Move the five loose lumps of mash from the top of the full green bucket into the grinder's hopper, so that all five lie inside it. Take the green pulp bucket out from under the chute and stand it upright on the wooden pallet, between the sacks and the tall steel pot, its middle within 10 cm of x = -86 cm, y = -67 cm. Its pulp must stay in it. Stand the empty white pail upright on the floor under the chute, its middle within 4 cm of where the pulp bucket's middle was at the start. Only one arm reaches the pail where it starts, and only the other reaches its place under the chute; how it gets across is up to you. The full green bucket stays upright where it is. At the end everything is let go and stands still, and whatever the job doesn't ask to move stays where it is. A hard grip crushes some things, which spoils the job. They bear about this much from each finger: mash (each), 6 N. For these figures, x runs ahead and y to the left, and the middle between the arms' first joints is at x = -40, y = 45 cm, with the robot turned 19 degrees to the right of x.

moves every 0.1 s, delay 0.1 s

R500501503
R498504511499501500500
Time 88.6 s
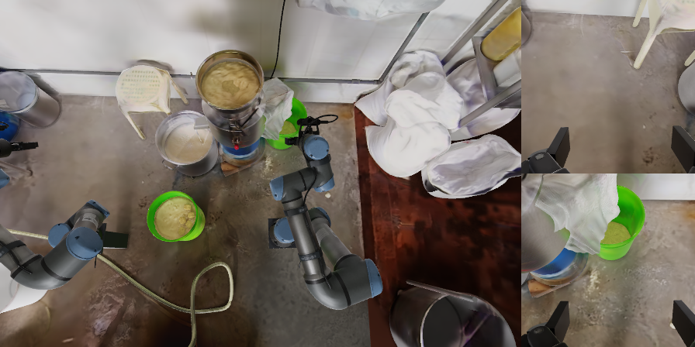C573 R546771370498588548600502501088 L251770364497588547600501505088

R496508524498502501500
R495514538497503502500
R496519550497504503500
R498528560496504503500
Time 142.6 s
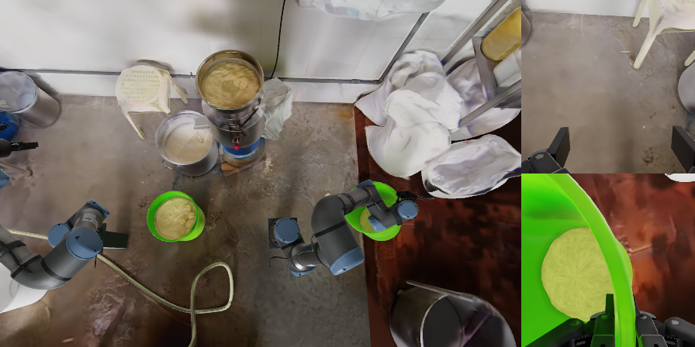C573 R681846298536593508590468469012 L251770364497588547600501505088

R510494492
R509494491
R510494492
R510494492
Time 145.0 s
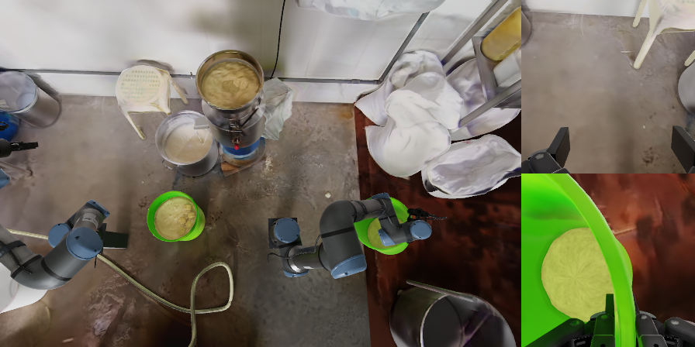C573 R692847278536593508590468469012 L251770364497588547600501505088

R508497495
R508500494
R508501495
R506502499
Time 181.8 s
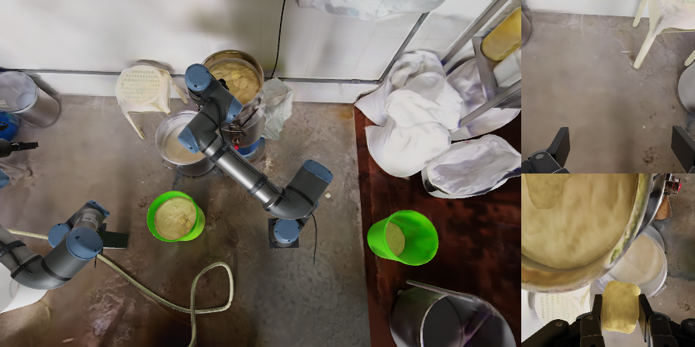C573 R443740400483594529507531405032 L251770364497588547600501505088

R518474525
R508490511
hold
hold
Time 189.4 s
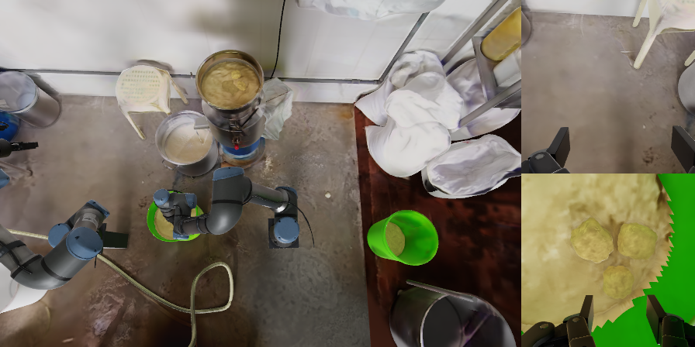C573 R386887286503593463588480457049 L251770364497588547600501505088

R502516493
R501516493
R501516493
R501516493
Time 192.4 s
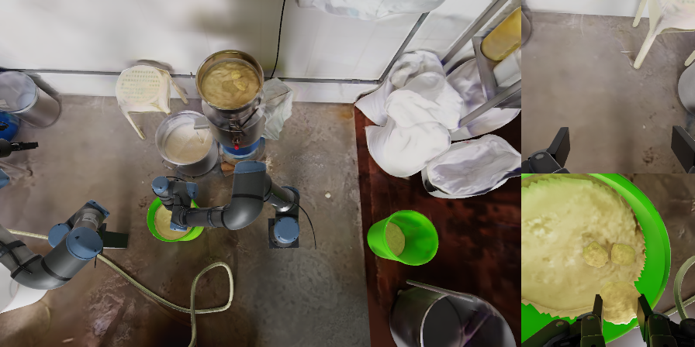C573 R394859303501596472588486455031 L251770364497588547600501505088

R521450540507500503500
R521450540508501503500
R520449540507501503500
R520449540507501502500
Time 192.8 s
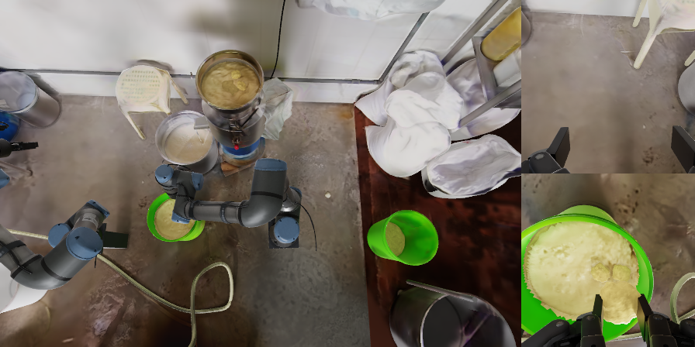C573 R400843316498598480588492454031 L251770364497588547600501505088

R520448540507500502500
R520449540508501503500
R520449540508501503500
R520449541507501503500
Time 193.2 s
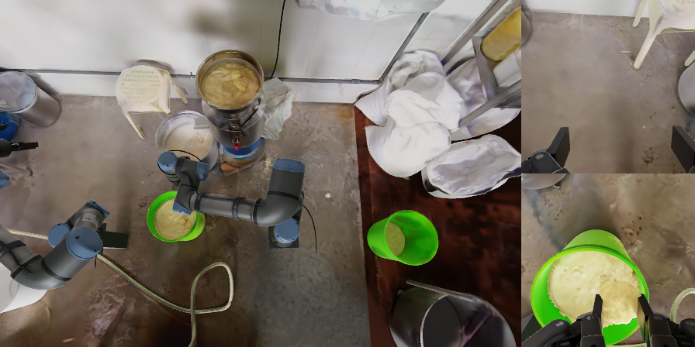C573 R408825330495599489588499452031 L251770364497588547600501505088

R521449541507500502500
R521449541507500502500
R521449540508500502500
R521449540508501503500
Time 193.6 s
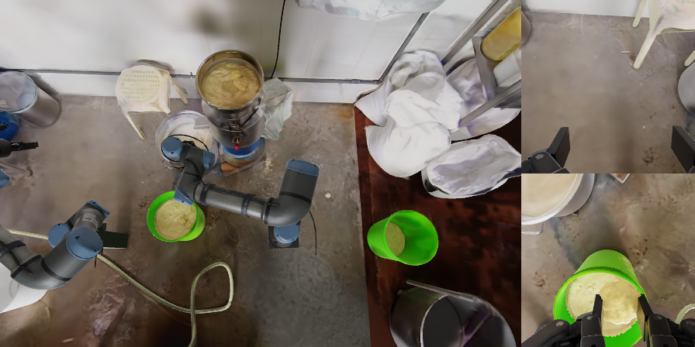C573 R415807345492600498588506452031 L251770364497588547600501505088

R521449539508501503500
R521449540507501503500
R521449540507501502500
R521449540507501502500
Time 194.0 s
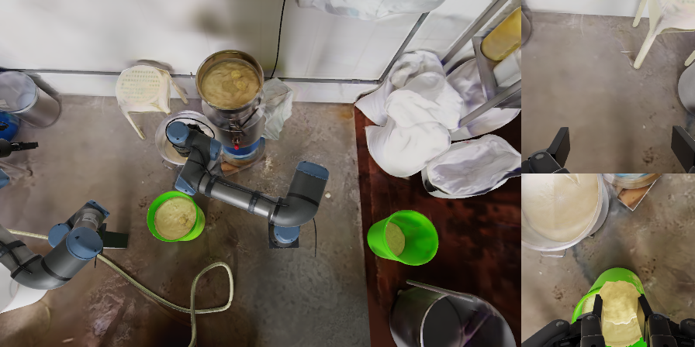C573 R423787361489599508587514452031 L251770364497588547600501505088

R522449540508501502500
R522449540508500502500
R522449540508500502500
R521449540507500502500
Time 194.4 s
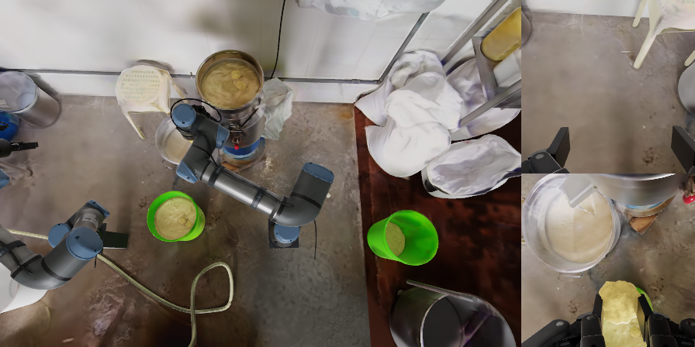C573 R431769375486597518586521453031 L251770364497588547600501505088

R521451540507501502500
R521451540507501502500
R521450540508501502500
R523452541506500502500
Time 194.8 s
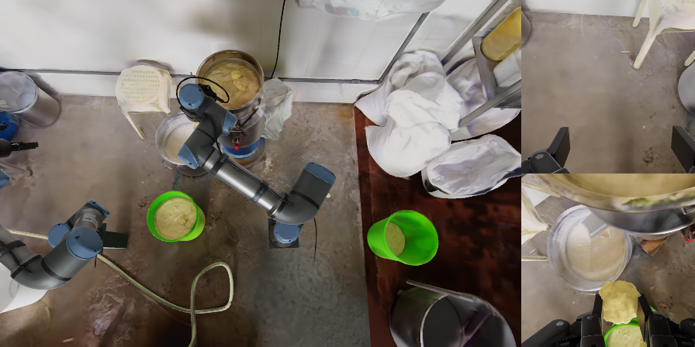C573 R437753387484595525585526454031 L251770364497588547600501505088

R526454541504500501500
R529457542
R529458542
R519474527
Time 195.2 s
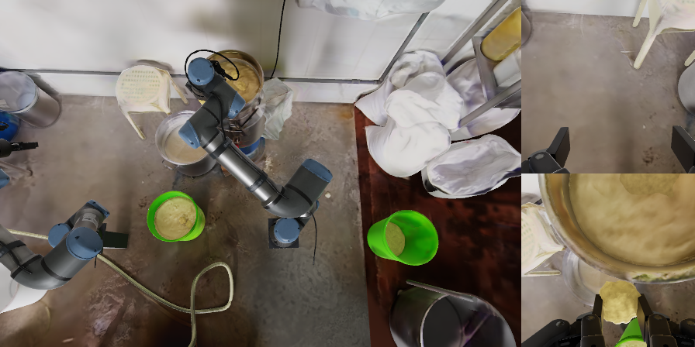C573 R447734404483594530585530456031 L251770364497588547600501505088

R508489512
hold
hold
hold
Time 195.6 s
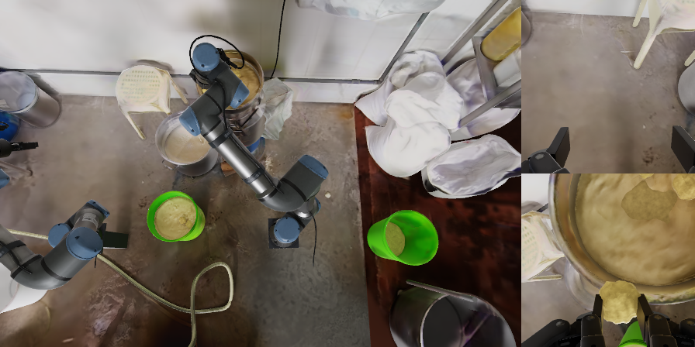C573 R449732407483594530585530456031 L251770364497588547600501505088

R501506511499500499500
R503521539497500498500
R509542574494500496500
R519559597492500495500
R526564594492500496500
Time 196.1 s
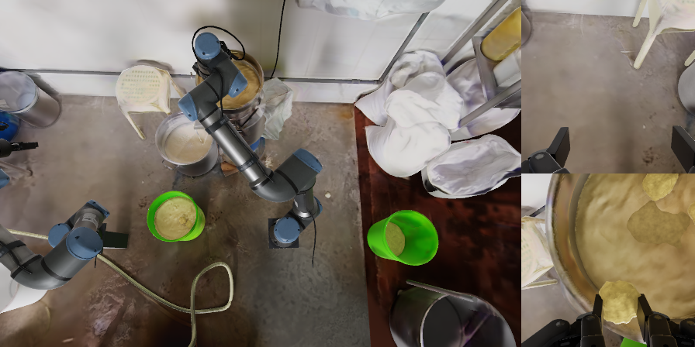C573 R451741424486596525585525454031 L251770364497588547600501505088

R524551568494500497500
R513526532497500499500
R504507509
hold
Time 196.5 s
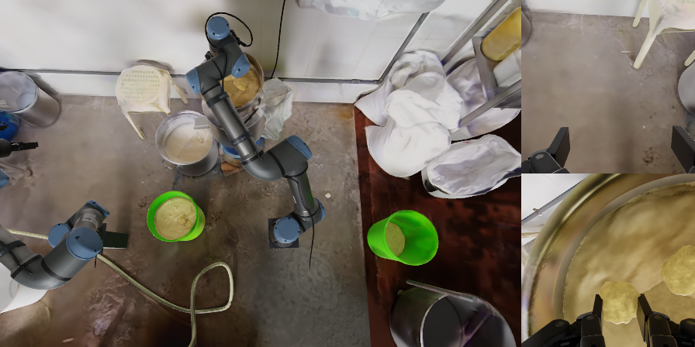C573 R458756445489598519586519453031 L251770364497588547600501505088

hold
hold
R500500500500500500518
R500500499500500500518
R500500499500500500517
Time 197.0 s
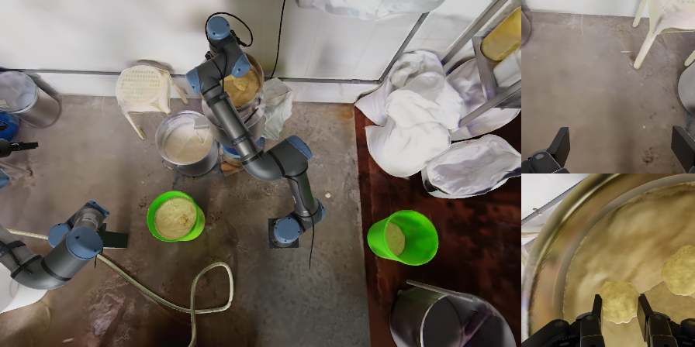C573 R458756445489598519586519453046 L251770364497588547600501505088

hold
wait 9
R500496500
R500492500
R499474498
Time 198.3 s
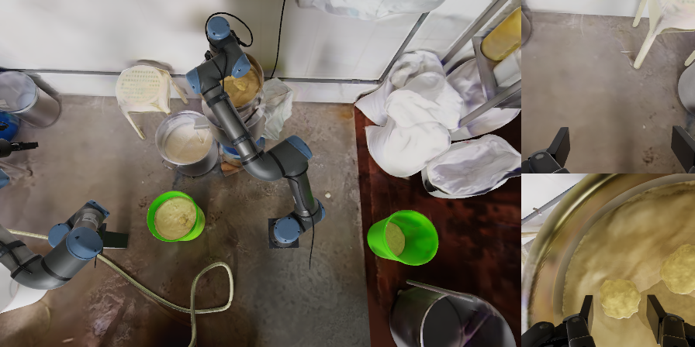C573 R458755445489597519586519453049 L251770364497588547600501505088

R498462496501499500500
R493457483504496500500
R490465472506492500500
R488469462507490500500
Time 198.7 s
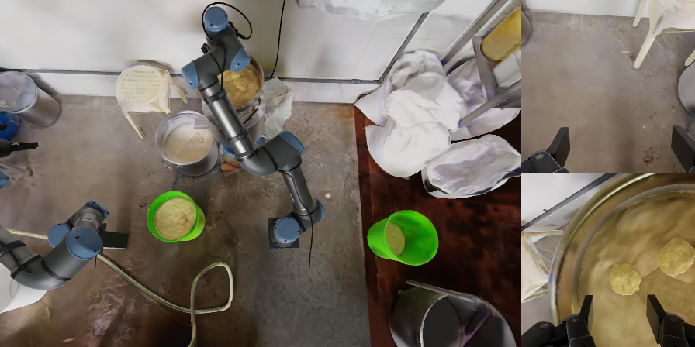C573 R457743441488597522587521456049 L251770364497588547600501505088

R489464461508490501500
R488467461507490501500
R488467461507490501500
R488467461508490500500
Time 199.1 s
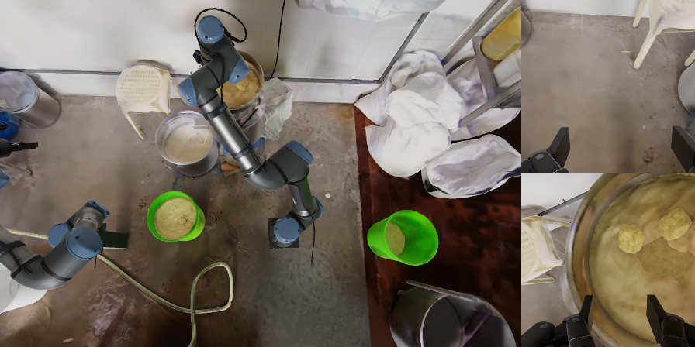C573 R452731427484594529592525469049 L251770364497588547600501505088

R488467460508490500500
R493479475505494500500
R497491490502497500500
hold
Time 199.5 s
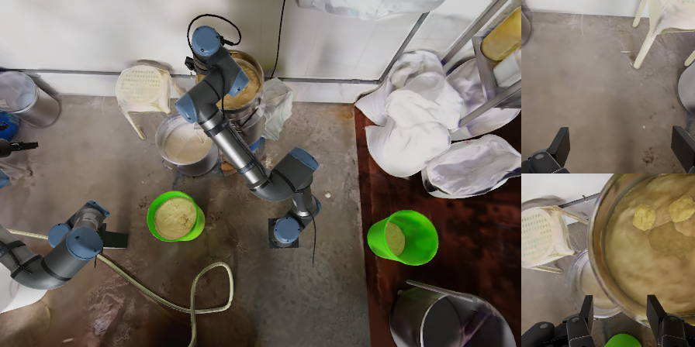C573 R449721415480592534594528481049 L251770364497588547600501505088

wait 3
R494506500
R476520498498497499500
R451543493495493498500
R426566485492488497500
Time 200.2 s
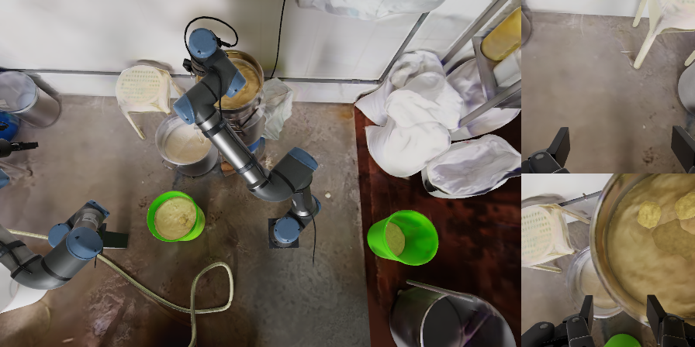C573 R444725415480592533595527483049 L251770364497588547600501505088

R407591473490484496500
R395610457489481495500
R430577467492487496500
R431587455492487495500
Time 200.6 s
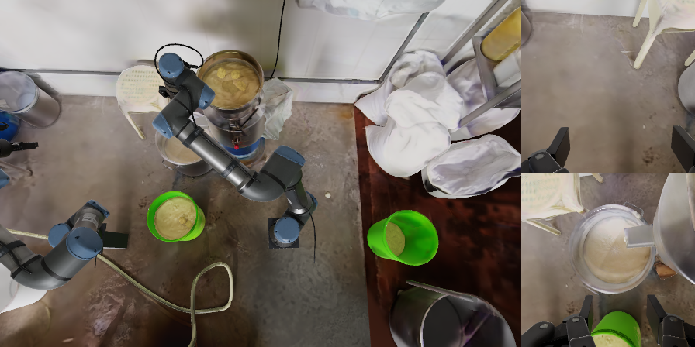C573 R408761402480597516598520501049 L251770364497588547600501505088

R427606436490484494500
R436596440491486495500
R446599430491485494500
R453614412490483493500
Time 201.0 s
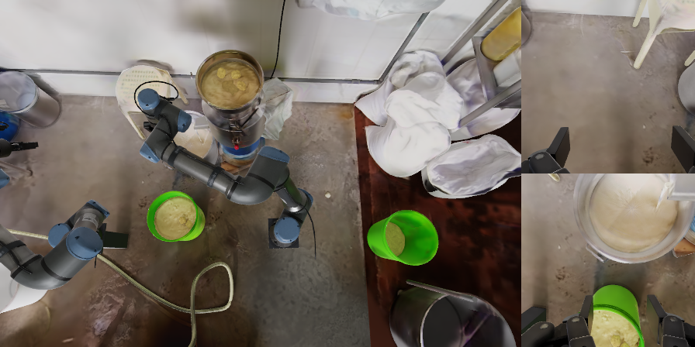C573 R389789385484599504598515514049 L251770364497588547600501505088

R460602420491485493500
R475599415492485493500
R488606404492484492500
R492596412492486493500
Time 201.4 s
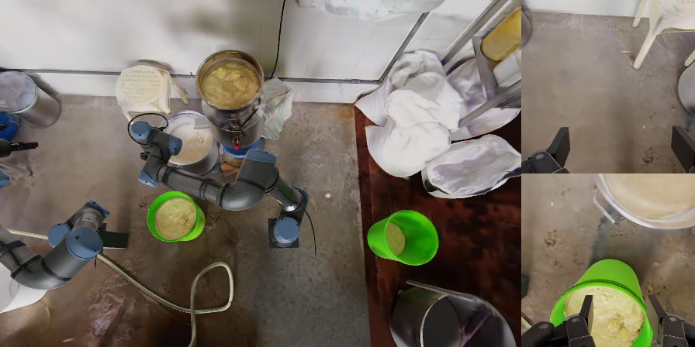C573 R375833349495599490594508534049 L251770364497588547600501505088

R506586417492487493500
R518586414492487493500
R519576423494488493500
R526563434495490494500
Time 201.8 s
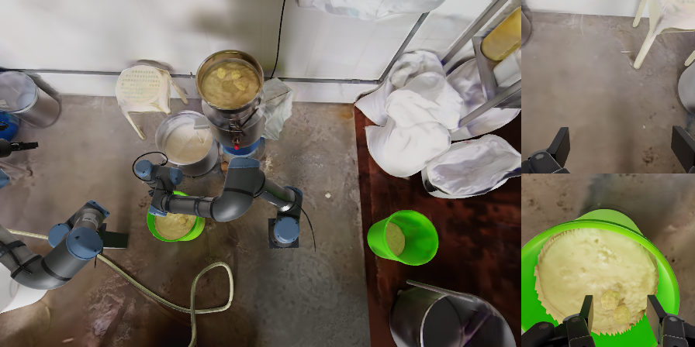C573 R379860322505598481588505547049 L251770364497588547600501505088

R532559438495489493500
R544571425494487492500
R536550447495491494500
R525530468497495496500
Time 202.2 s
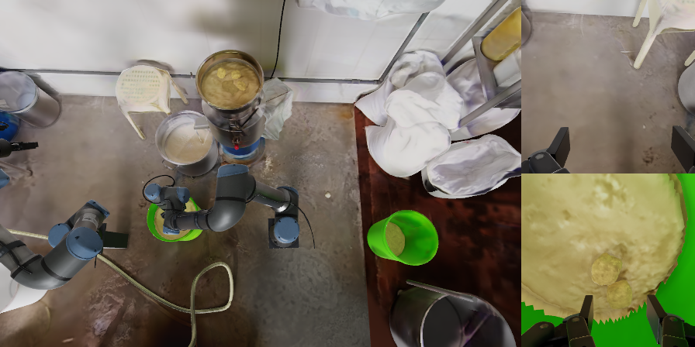C573 R391882299516596477581501558049 L251770364497588547600501505088

R511513486499498498500
R504504496
hold
hold
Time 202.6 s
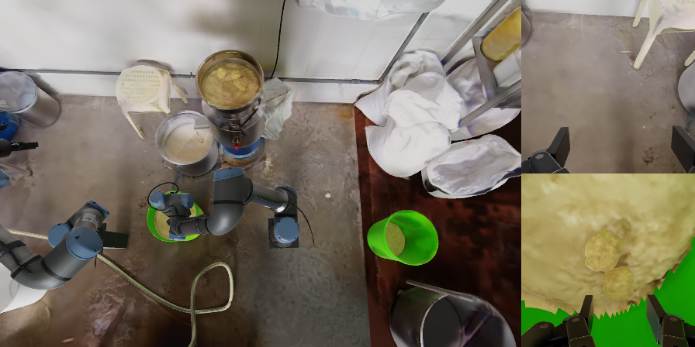C573 R395887293519595476580500561049 L251770364497588547600501505088

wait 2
R501505499
R502511497
R504516496
R505517496
R505517496
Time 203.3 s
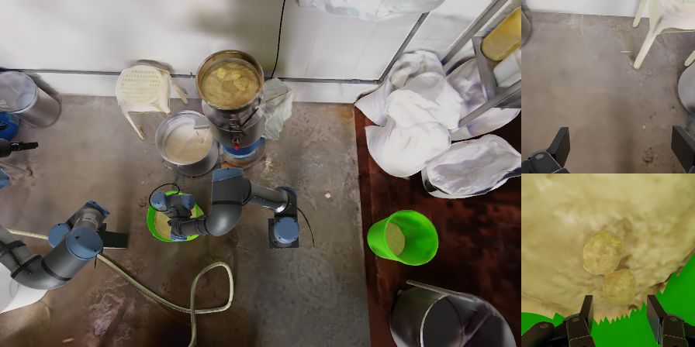C573 R396891292518595476580500561049 L251770364497588547600501505088

R504517495
R504517495
R504516496
R504514497
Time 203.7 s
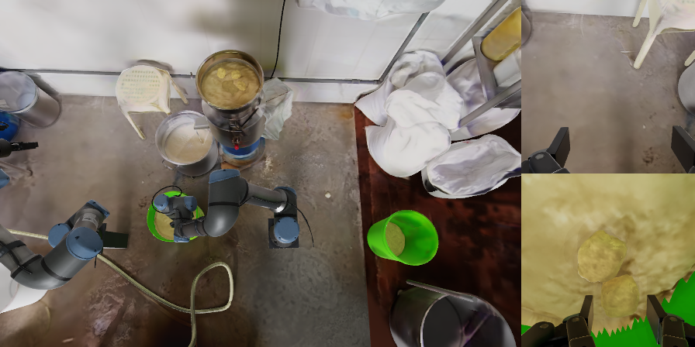C573 R397897291518595476580500561049 L251770364497588547600501505088

R503512497
R502507498499500499484
R501504499499500499484
R500501500500500500485
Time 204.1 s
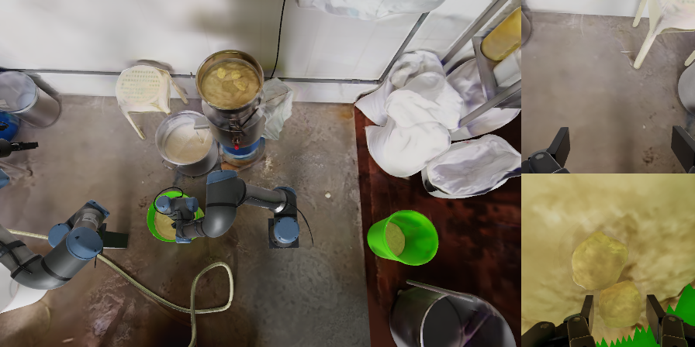C573 R398900290519595475580500561041 L251770364497588547600501505088

hold
hold
hold
hold
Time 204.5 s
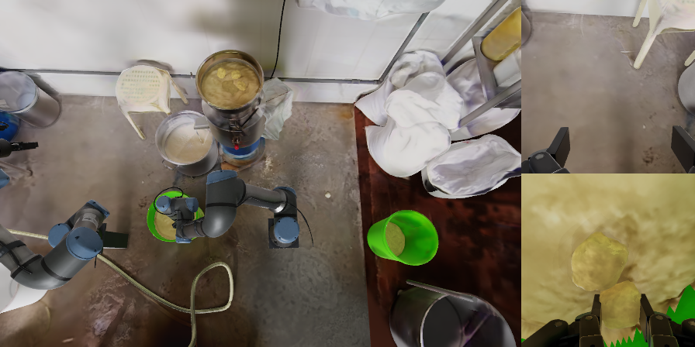C573 R398900290519595476580500561033 L251770364497588547600501505088

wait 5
R499492501
R497483503
R493462509
R489448514
R491438519
R494439522501500501500
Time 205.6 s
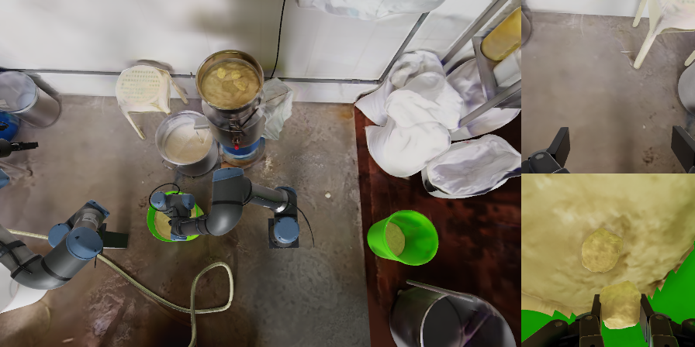C573 R396886293519595476580500561033 L251770364497588547600501505088

R504443529503500502500
R511447534505500503500
R518449537506500504500
R519450537506500504500
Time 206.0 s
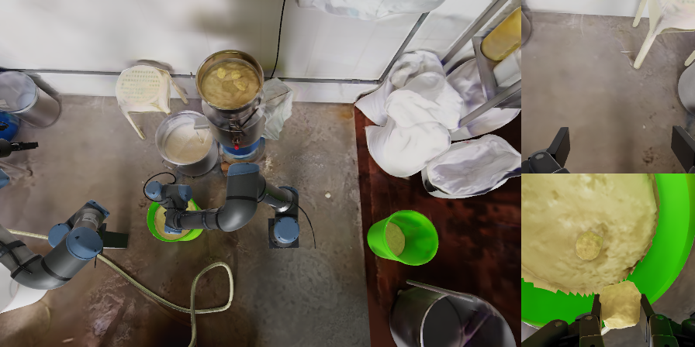C573 R397866304516597479580500561033 L251770364497588547600501505088

R519450537506499504500
R519451537506499504500
R519450537507500504500
R518449537506500504500
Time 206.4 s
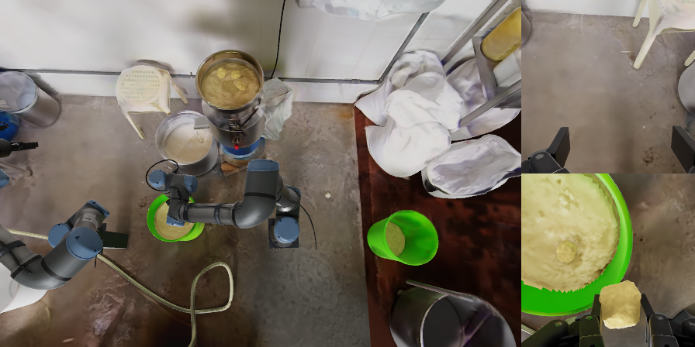C573 R404846319510599488579499561033 L251770364497588547600501505088

R518449538506500504500
R518450538506500504500
R519450538507500504500
R519449537506500504500
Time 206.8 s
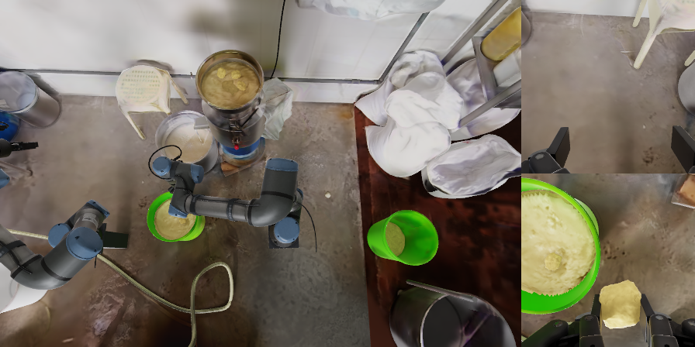C573 R411828332506600496579498561033 L251770364497588547600501505088

R519449537506500504500
R518449537506500504500
R518450537506500504500
R518449537506500504500
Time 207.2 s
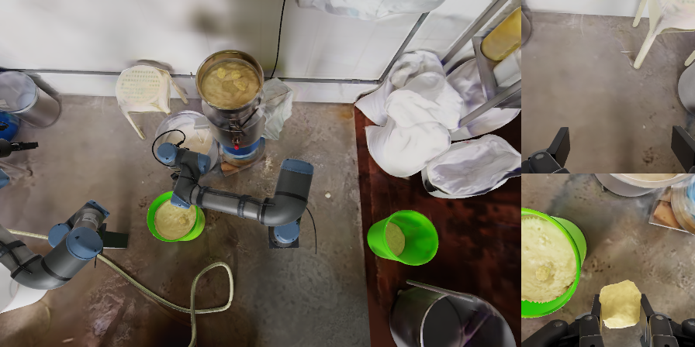C573 R417812344501600502579498561033 L251770364497588547600501505088

R519450537506500504500
R519449537507500504500
R519450537506500504500
R518449537506500504500
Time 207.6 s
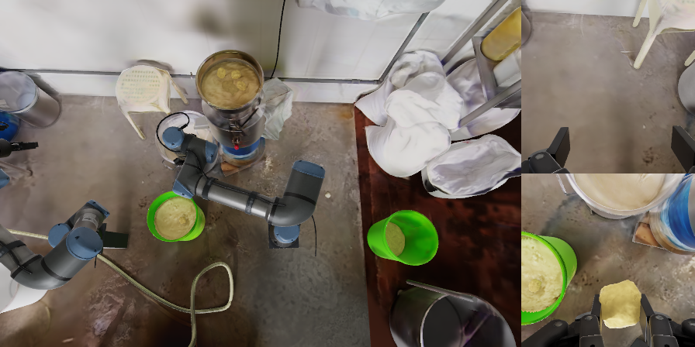C573 R424791359495599511579497561033 L251770364497588547600501505088

R518450538506500504500
R518449538506500504500
R519450537506500504500
R519449537506500504500
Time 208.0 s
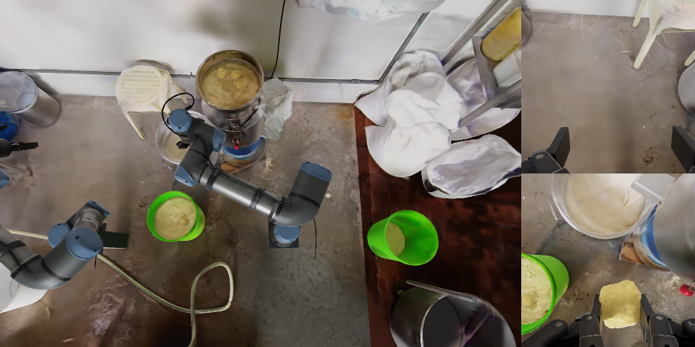C573 R429775371491598517580497561033 L251770364497588547600501505088

R519451537506500504500
R519450538506500504500
R518452537506500503500
R518451537506500503500
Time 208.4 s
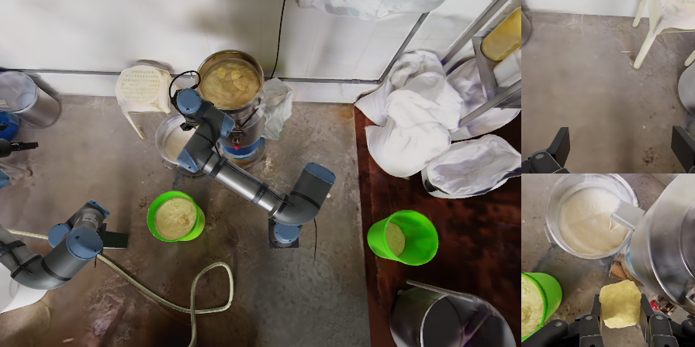C573 R436757384485596524580497560033 L251770364497588547600501505088

R521453538505500502500
R524456540503500502500
R527459541
R527460541
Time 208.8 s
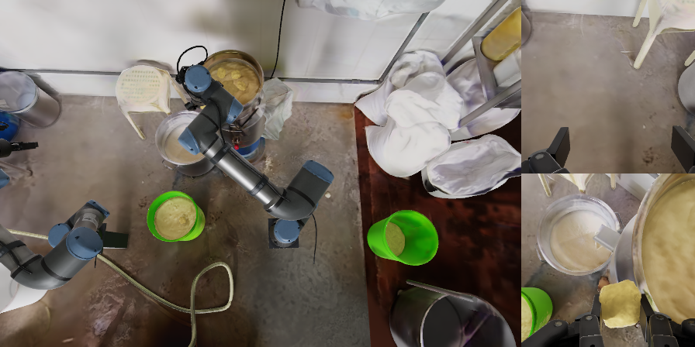C573 R445738400482594530580496560033 L251770364497588547600501505088

R518475526
R507490511
R500503500
hold
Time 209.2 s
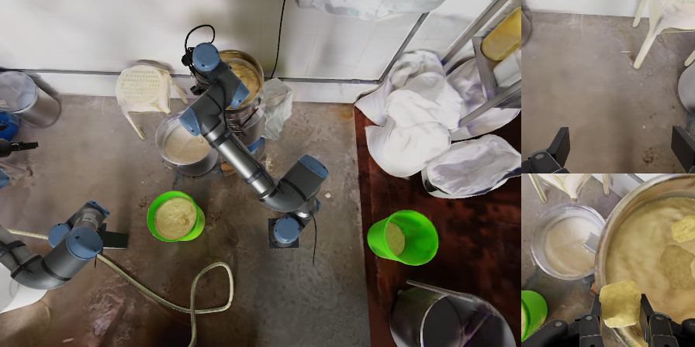C573 R450732407482594530580496560033 L251770364497588547600501505088

hold
hold
hold
R510515509498500498500
R533551527494500495500
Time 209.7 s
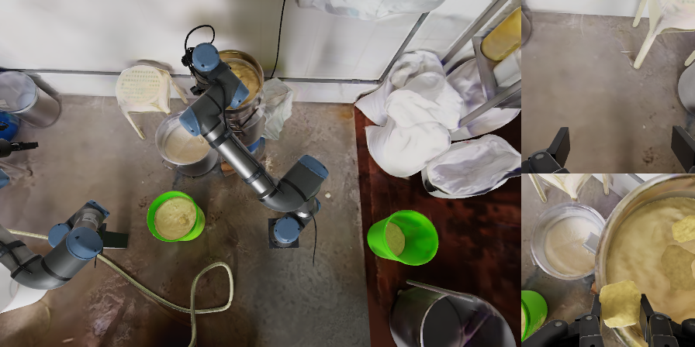C573 R450733407483594529580496560033 L251770364497588547600501505088

R556584540490500494500
R556582535490500495500
R531544517495500498500
R509512504
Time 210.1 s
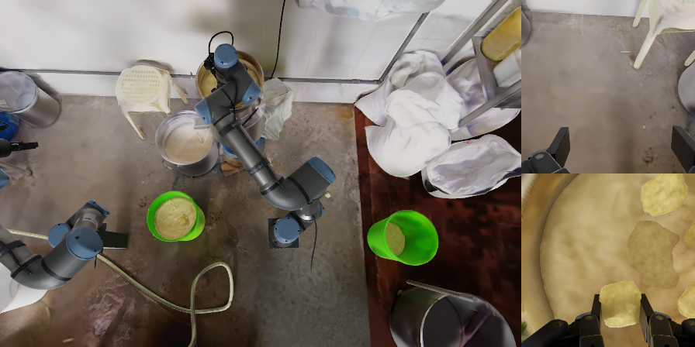C573 R466756418488597520580497560033 L251770364497588547600501505088

hold
hold
hold
hold
R500500501500500500516
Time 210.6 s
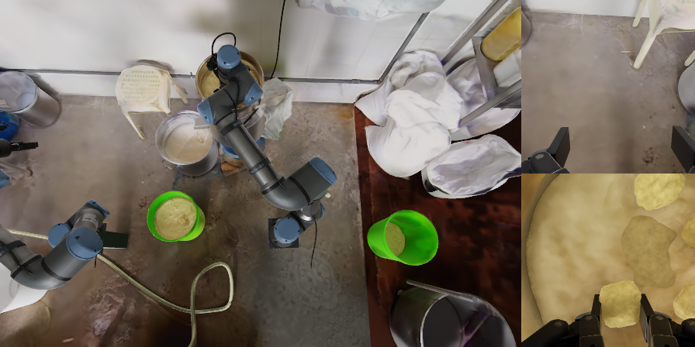C573 R467758419489597520580497561033 L251770364497588547600501505088

R500500500500500500516
R500500500500500500515
hold
hold
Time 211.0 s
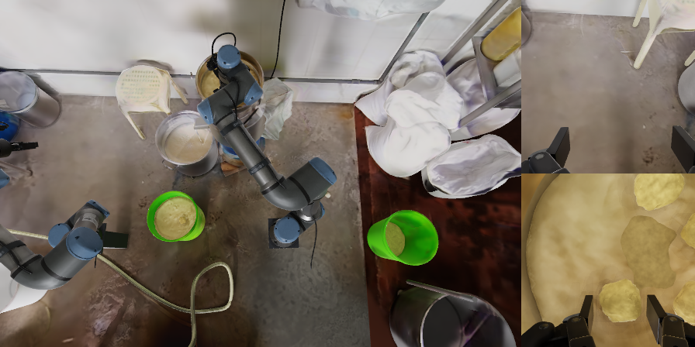C573 R467758419489597520580497561049 L251770364497588547600501505088

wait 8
R500496500
R500492500
R498474499
R495460497500501501500
R484455488502505503500
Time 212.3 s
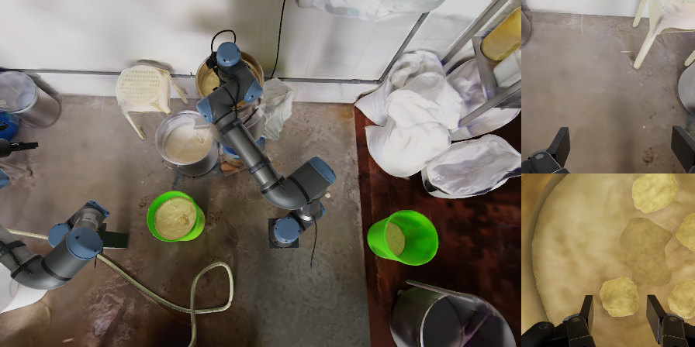C573 R467750418488597520580497560049 L251770364497588547600501505088

R475462480503508505500
R468467474504510505500
R469464473504510506500
R468465473505510506500
